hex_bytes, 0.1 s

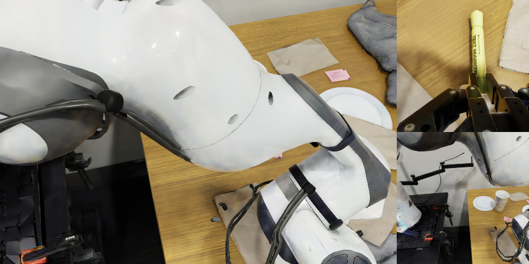R 236 785 288, 19 84 50, 94 0 -35, 17. Camera 814, 0 84 54, 100 0 0

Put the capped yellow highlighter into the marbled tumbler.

8CA7AD7257F57277FEFFE
